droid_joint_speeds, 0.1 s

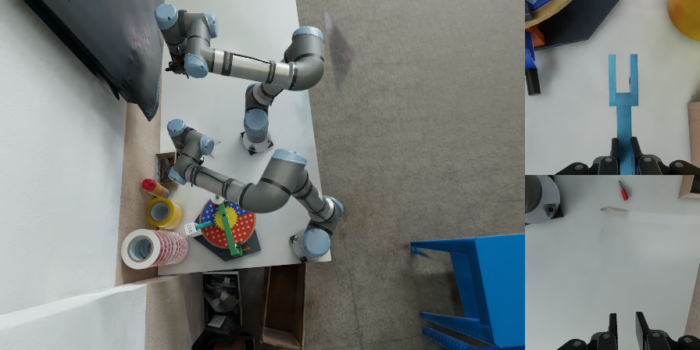R joints -116 -62 -101 -107 90 -105, 195 -546 390, 0 1 -100, 98 -19 0, 20. L joints -141 -124 -78 -76 104 -123, 363 -253 104, 11 27 -96, 94 -34 1, 13. Camera 219 244 1429, -11 -24 -96, -91 42 0

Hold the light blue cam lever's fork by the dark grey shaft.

[0.00, 0.00, 0.00, 0.00, 0.00, 0.00, 0.77, 0.06, 0.13, -0.09, -0.01, -0.05, -0.04, 1.00]
